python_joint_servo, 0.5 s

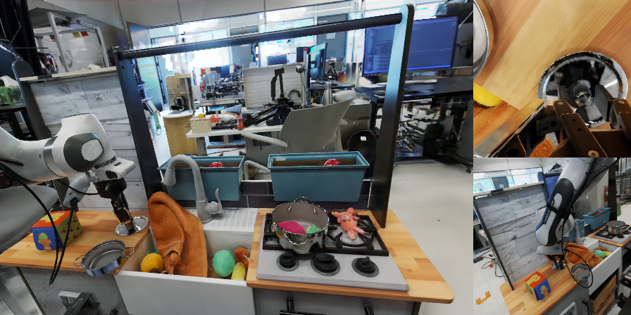R joints 18 74 -12 -69 8 144 60, 715 104 19, 5 -9 -99, 78 62 -2, 36. Camera 188 -371 433, 91 19 -36, 17 -98 -10
arm.servo_j([0.315, 1.286, -0.202, -1.198, 0.132, 2.519, 1.052])
arm.gripper.move(0.036)

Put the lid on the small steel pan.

arm.servo_j([0.309, 1.289, -0.196, -1.195, 0.135, 2.532, 1.048])
arm.gripper.move(0.000)
